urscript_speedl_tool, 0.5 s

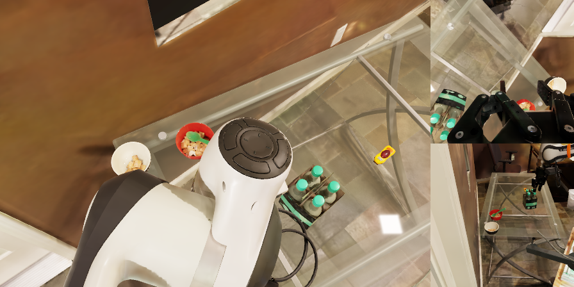R -21 613 150, -16 99 2, -93 -16 32, 55. Camera 958, 0 89 45, 100 1 0

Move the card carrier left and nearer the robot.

speedl(in_tool([-0.085, -0.087, 0.023, 0.04, -0.03, 0.20]), a=5)
rq_move(109)
